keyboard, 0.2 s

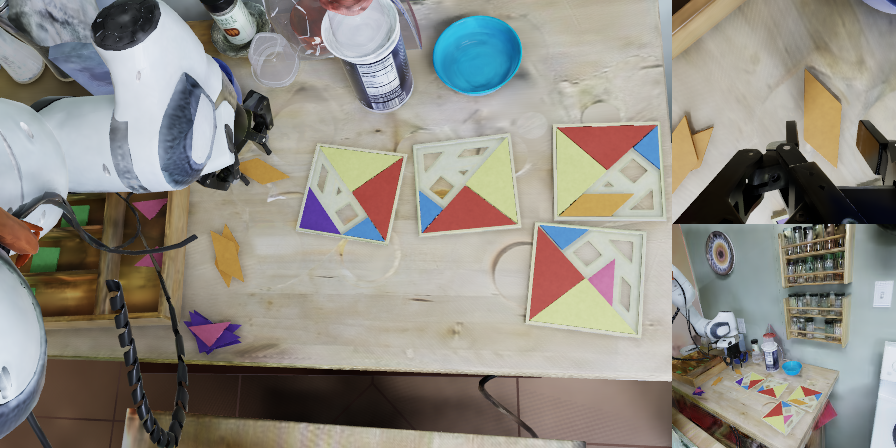R -312 824 361, 0 100 -1, 58 1 82, 48. Camera 856, -22 93 30, 97 23 0

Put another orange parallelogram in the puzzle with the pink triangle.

> f5
